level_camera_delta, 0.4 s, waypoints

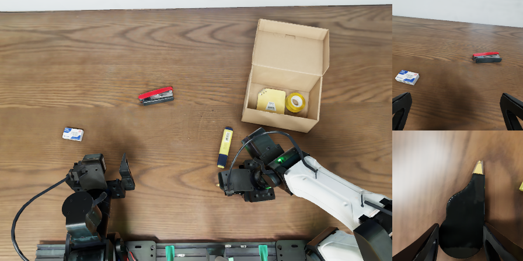R 114 874 141, -31 95 -5, -14 1 99, 46. L -228 757 188, -5 36 93, 100 -6 7, 93. Camera 895, -1 95 33, 100 1 0

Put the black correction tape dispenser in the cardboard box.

R499488506502500500487 L500500500500500500500
